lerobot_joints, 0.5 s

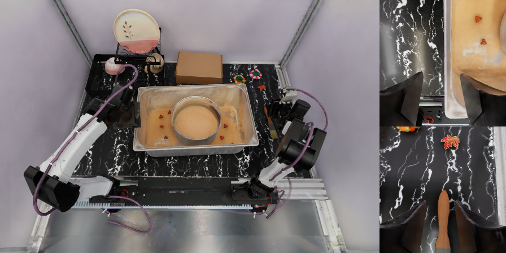R joints -31 95 39 29 -34 -14, 396 -442 83, 93 9 -37, 9 -100 -3, 41. L joints -26 70 69 -62 -12 -25, 244 213 190, 49 -1 -87, 4 -100 3, 53. Camera -176 -18 937, 48 -1 -88, -2 -100 0
{"right_j1.pos": -31.4, "right_j2.pos": 94.7, "right_j3.pos": 38.5, "right_j4.pos": 28.9, "right_j5.pos": -33.8, "right_j6.pos": -14.1, "right_grip.pos": 48, "left_j1.pos": -25.8, "left_j2.pos": 70.2, "left_j3.pos": 69.5, "left_j4.pos": -62.0, "left_j5.pos": -11.7, "left_j6.pos": -24.9, "left_grip.pos": 62}

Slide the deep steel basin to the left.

{"right_j1.pos": -31.4, "right_j2.pos": 93.2, "right_j3.pos": 38.0, "right_j4.pos": 29.2, "right_j5.pos": -33.2, "right_j6.pos": -14.3, "right_grip.pos": 48, "left_j1.pos": -25.8, "left_j2.pos": 70.2, "left_j3.pos": 69.4, "left_j4.pos": -61.9, "left_j5.pos": -11.7, "left_j6.pos": -25.0, "left_grip.pos": 62}
